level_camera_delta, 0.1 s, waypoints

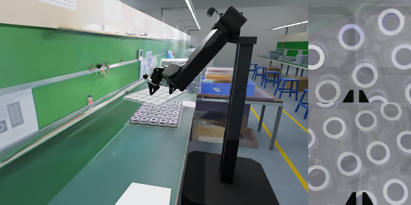R 118 334 1267, -37 79 -49, -83 -4 56, 5. L -19 332 1236, -31 93 19, 56 2 83, 4. Camera 472, 0 31 95, 100 0 0

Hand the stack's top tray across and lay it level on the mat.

R498497501499502501495 L504506496500499498496
